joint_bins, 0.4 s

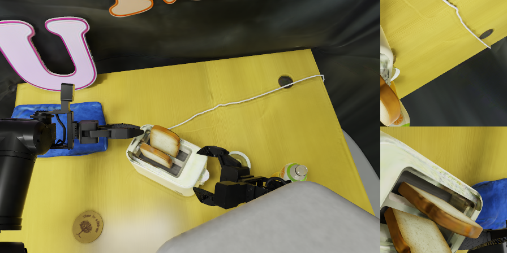R joints 22 -22 29 -142 46 33 52, 306 10 162, 46 64 -62, 88 -24 41, 92. L joints -34 40 -27 -74 44 61 -74, 443 146 172, -2 -96 -28, -52 -23 82, 60. Camera 152 44 880, 37 -6 -93, -15 -99 0

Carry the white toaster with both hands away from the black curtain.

128 128 128 128 128 128 128 252 128 128 128 128 128 128 128 162
